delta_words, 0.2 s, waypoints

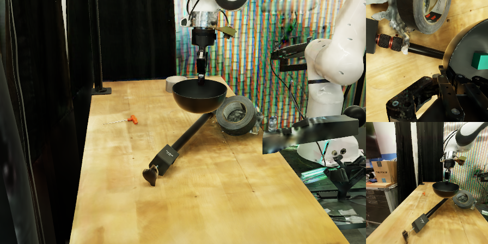R 60 418 1268, -2 98 -20, -12 -20 -97, 4. Camera 594, 0 41 91, 100 0 0

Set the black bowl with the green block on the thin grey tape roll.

R right 3 up 4 away 46 tipnear 1 cw 4 close 4
